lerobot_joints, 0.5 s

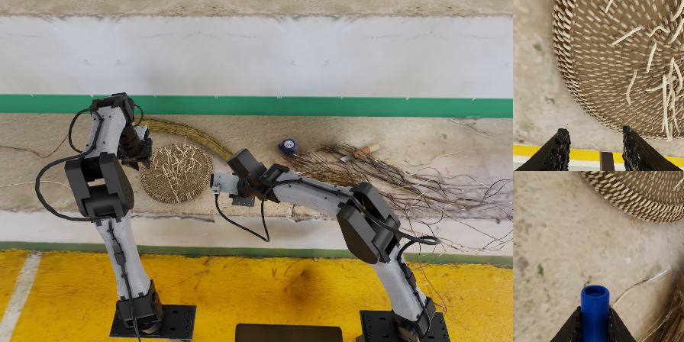R joints 51 130 102 -25 -2 -42, 358 135 72, 36 48 -80, 92 -5 38, 14. L joints 13 129 118 -79 0 4, 425 420 99, -1 0 -100, 15 -99 0, 34. Camera -125 35 901, 56 3 -83, 3 -100 -2
{"right_j1.pos": 51.3, "right_j2.pos": 130.0, "right_j3.pos": 102.2, "right_j4.pos": -25.5, "right_j5.pos": -1.5, "right_j6.pos": -41.5, "right_grip.pos": 15, "left_j1.pos": 12.9, "left_j2.pos": 129.3, "left_j3.pos": 118.3, "left_j4.pos": -79.4, "left_j5.pos": 0.0, "left_j6.pos": 4.1, "left_grip.pos": 36}

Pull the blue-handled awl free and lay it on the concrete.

{"right_j1.pos": 50.7, "right_j2.pos": 134.6, "right_j3.pos": 107.7, "right_j4.pos": -39.6, "right_j5.pos": 4.0, "right_j6.pos": -46.1, "right_grip.pos": 0, "left_j1.pos": 12.8, "left_j2.pos": 129.1, "left_j3.pos": 118.5, "left_j4.pos": -80.0, "left_j5.pos": 0.0, "left_j6.pos": 4.5, "left_grip.pos": 37}
